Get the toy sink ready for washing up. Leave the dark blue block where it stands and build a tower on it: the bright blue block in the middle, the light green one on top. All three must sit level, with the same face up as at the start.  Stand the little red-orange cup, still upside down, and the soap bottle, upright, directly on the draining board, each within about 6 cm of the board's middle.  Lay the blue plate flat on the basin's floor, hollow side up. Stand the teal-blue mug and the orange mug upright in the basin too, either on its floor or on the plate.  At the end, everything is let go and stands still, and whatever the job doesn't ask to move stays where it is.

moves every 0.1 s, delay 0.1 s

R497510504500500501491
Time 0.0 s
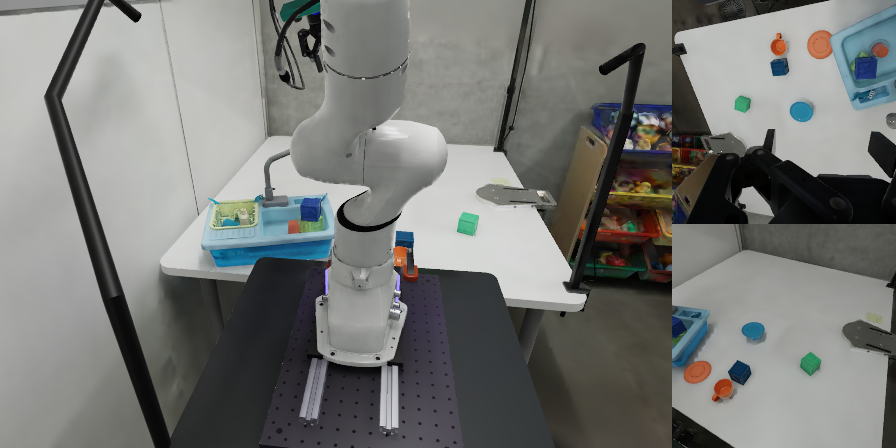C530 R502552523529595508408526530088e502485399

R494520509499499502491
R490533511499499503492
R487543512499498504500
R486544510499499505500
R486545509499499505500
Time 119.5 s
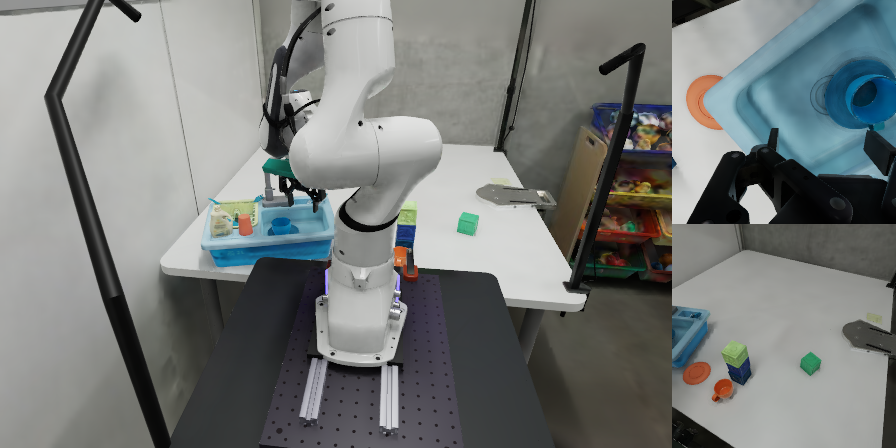C530 R477652529503600501411502546082e500497462

R550490480502492500500
R550492479502492500500
R536492482502494500500
R535493482502494501500
R537494482502494501500
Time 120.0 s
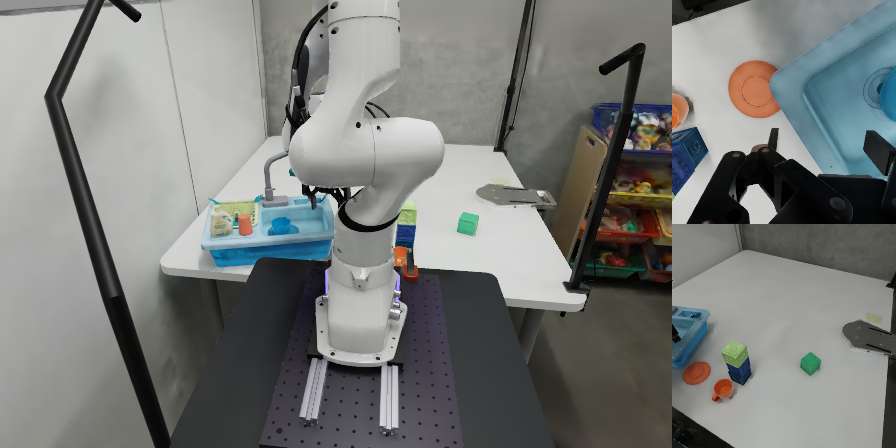C530 R494652524504600502409503541082e507494460

R544495481502493501500
R536495484502494500500
R537496483503494500500
R538497482503493500500
R542499480503493500500
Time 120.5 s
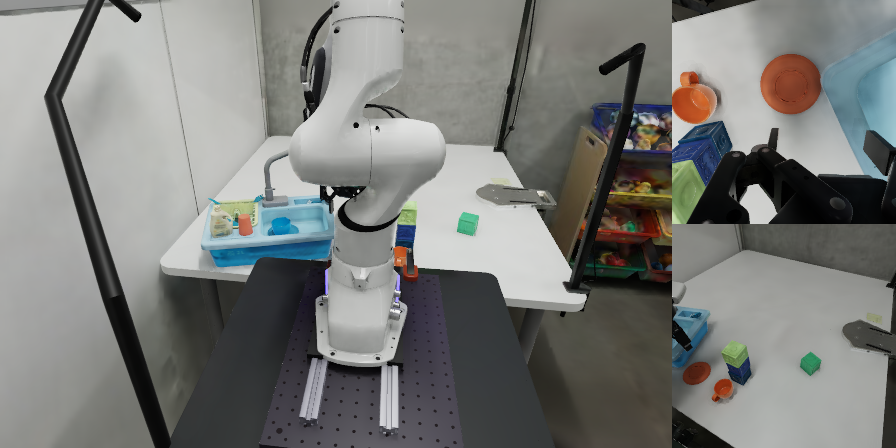C530 R508653521504600503407502536082e512493459

R535498483502494500500
R536499484502494500500
R537501484502493501500
R541504483502493501500
R533504485502494501500
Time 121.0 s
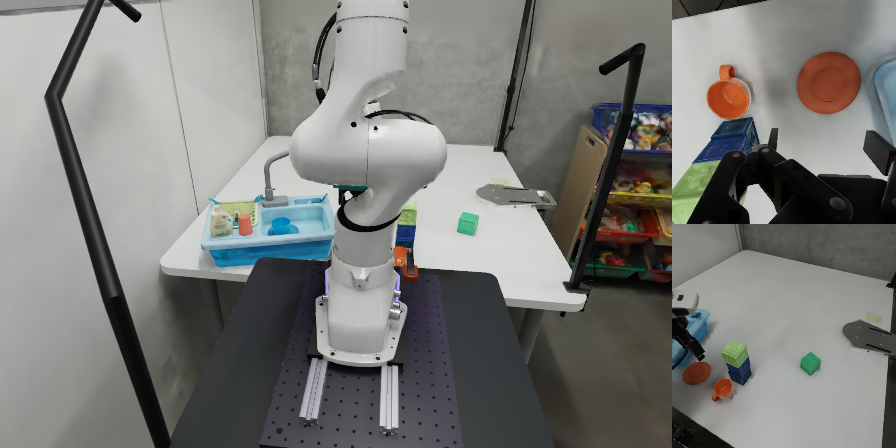C530 R522655516504600505405502531082e517494459

R533508485502494501500
R533511485502493500500
R536513485502493500500
R531512486502494500500
R525514487502495501500
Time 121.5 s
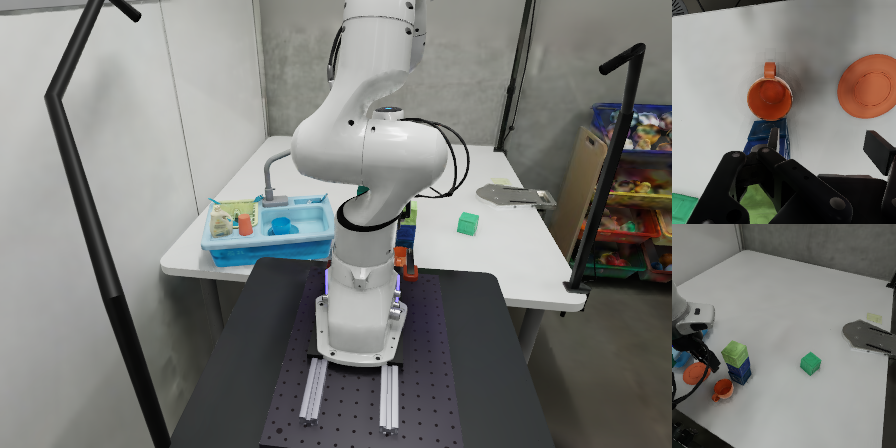C530 R534658512504600506404502527082e524495460

R519514489502495501500
R516514490502495501500
R514513492502495500500
R513511494502496500500
R511509495501496500500
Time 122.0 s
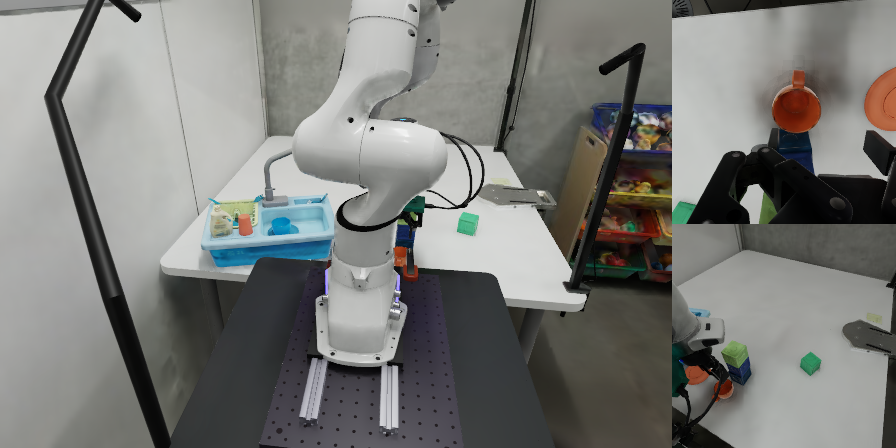C530 R543663508504600508403502524082e529499464

R509507497501496500500
R510506498502496500500
R510506498502497500500
R510506497502497500500
R508504497501497500500
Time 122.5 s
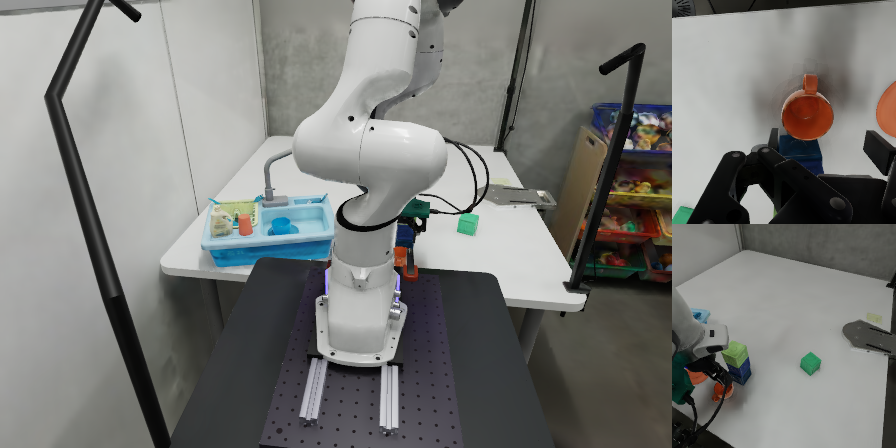C530 R545666507504600508403502522082e531501467

R506502499501497500500
R504500500501497501500
R503499500502497501500
R503499500
hold
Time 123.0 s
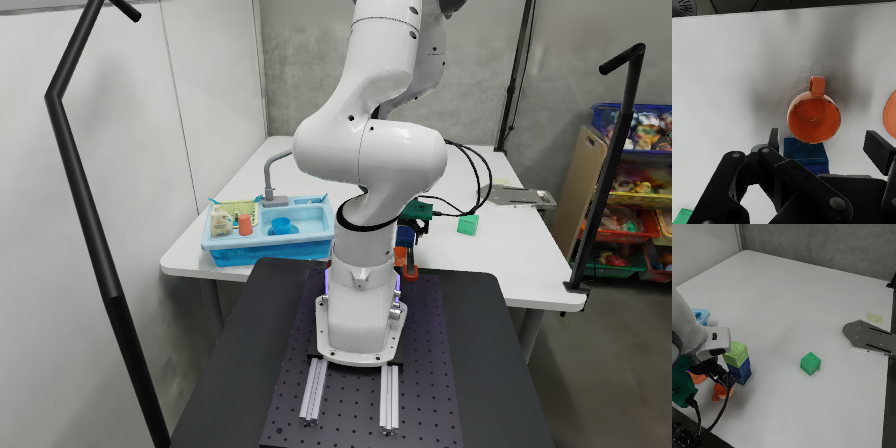C530 R547667506504600508402502521082e532502468

hold
hold
R498500499
R498500499
R498500498
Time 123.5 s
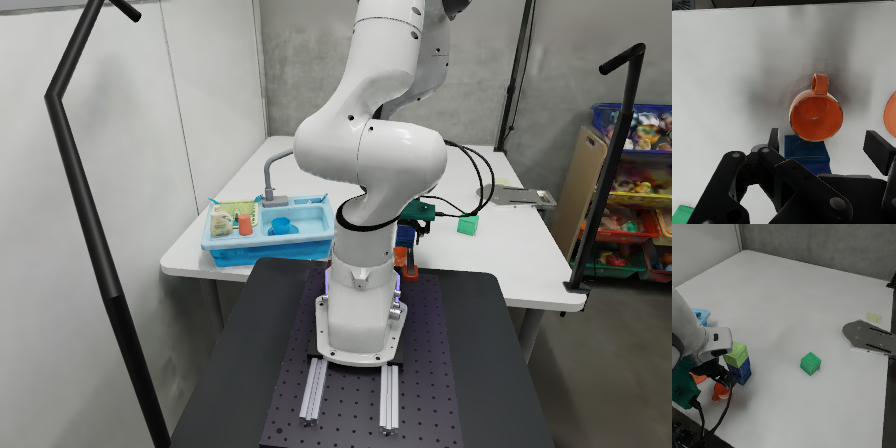C530 R547667507503599510402501519082e534502467

R499499498
R499499498
hold
hold
hold
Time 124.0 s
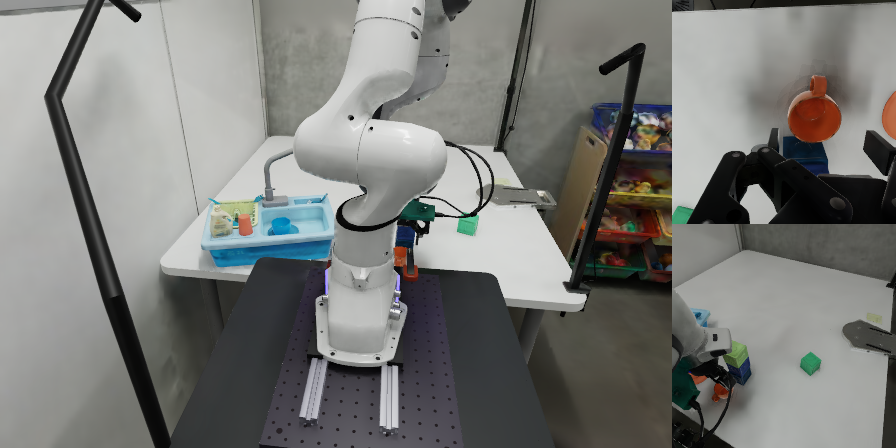C530 R547667506503599510402501519082e534503468

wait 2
R501509502
R502518503
R502519503
R503524504
R505525505
R505524506
R505523506
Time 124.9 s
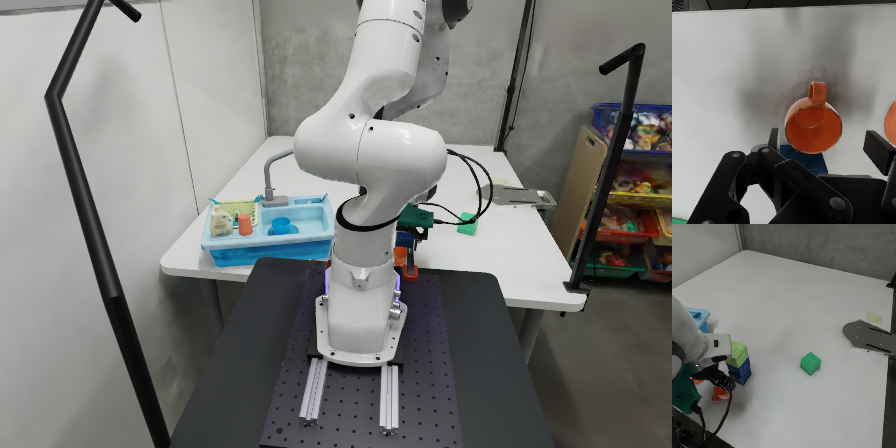C530 R546672506501599510402499519082e535507472

R505520506
R505518505
R505517505
R506514505
R505512503
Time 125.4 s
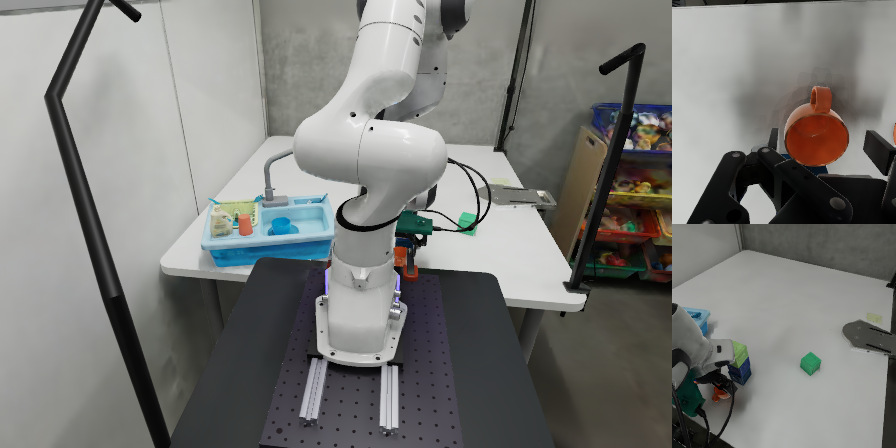C530 R546677506501599510402499519082e536512476

R504510501
R504508501
R504507502
R504506502
R505505503
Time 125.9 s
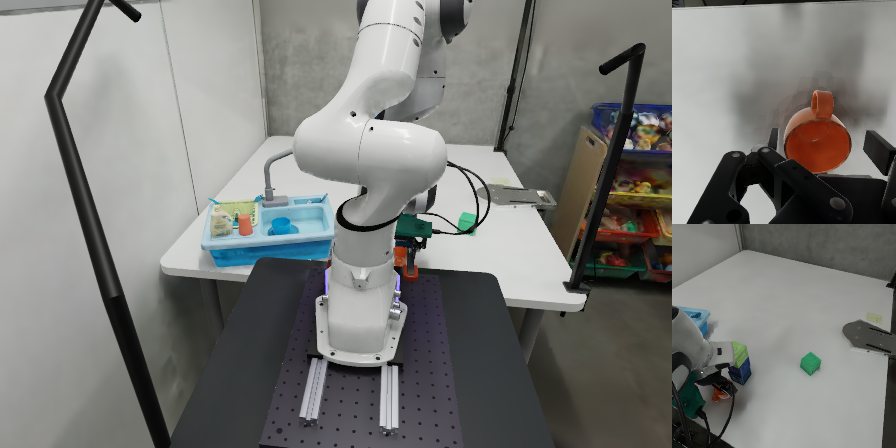C530 R546678506501599510402499519082e536513478

R505505503
R505505503
R504505503
R502504502
R501502501
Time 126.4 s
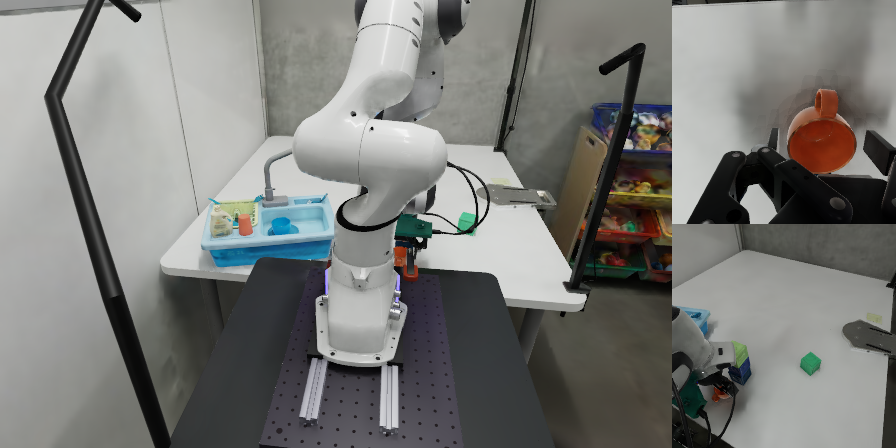C530 R547679506502600510402500519082e535514478

hold
hold
hold
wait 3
R500499500500500500460
R500499500500500500460
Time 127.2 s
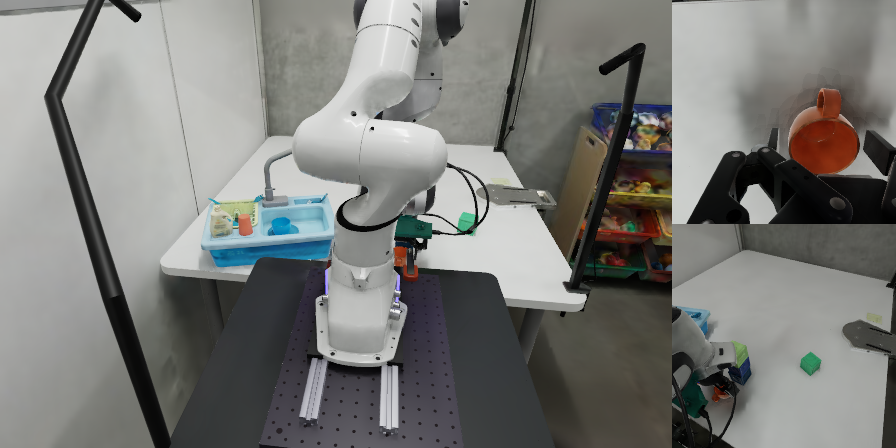C530 R547680506503600510402501519081e535515479

R500499500500500500460
R500499500500500500460
R500499500500500500460
R500499499500500500460
R500499499500500500460
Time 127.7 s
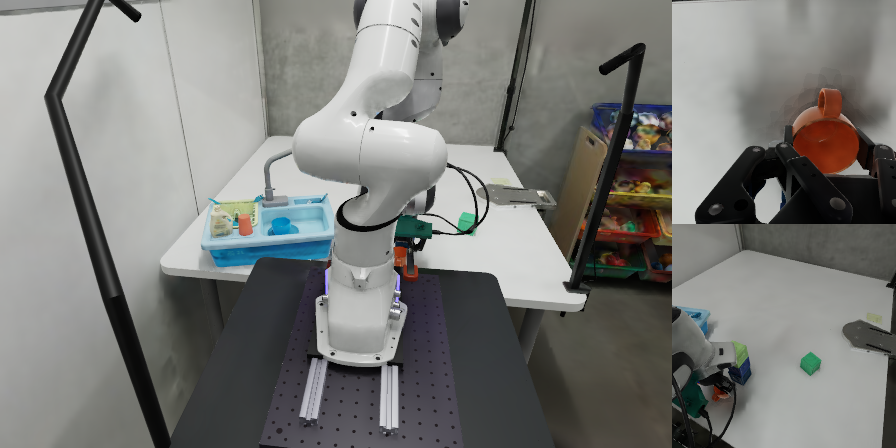C530 R547680507503599510402501519058e535515479

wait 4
R494488490500501500490
R489477480500502500490
R477459485500507500490
R468444495500512500490
R456436507500516500490
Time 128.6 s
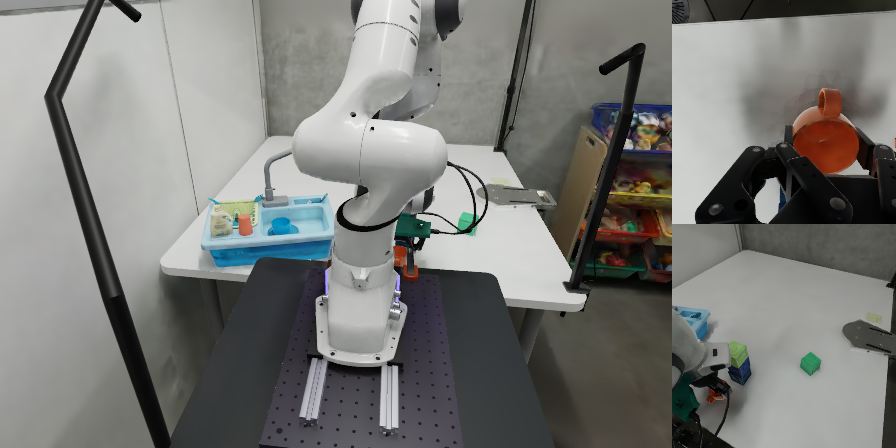C530 R545676504503599510403501522058e532510476

R446434513499518500490
R439437516498519501490
R435441516499520501490
R442451514499518501490
R450460511499517501490
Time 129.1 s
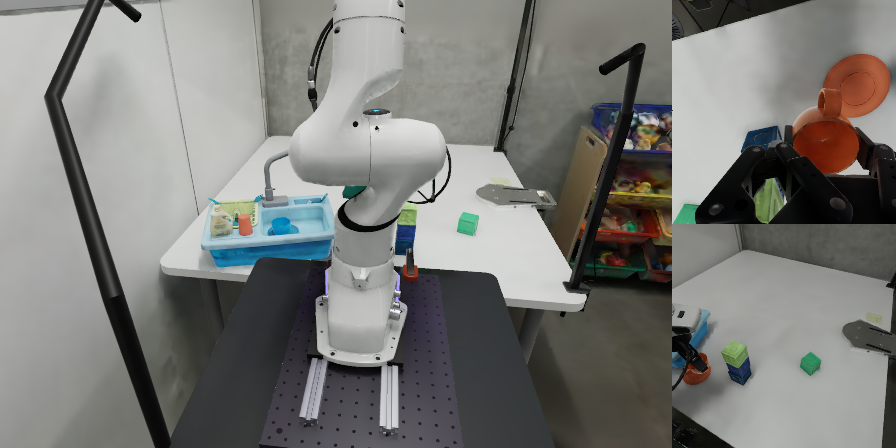C530 R526655512506599510409502541058e515494460

R455467510499516502490
R471478506498512501490
R472481509498512501490
R471481513498512500490
R465480518499513500490
